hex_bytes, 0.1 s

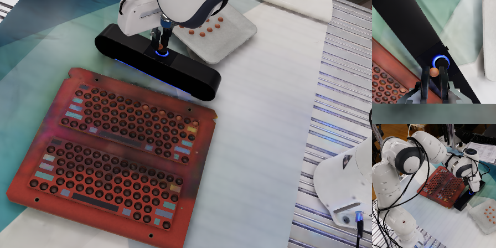R 51 633 550, -1 100 -3, 84 2 54, 15. Camera 733, 15 87 48, 98 -18 0

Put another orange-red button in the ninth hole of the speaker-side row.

79076A8067FD7FC874E08
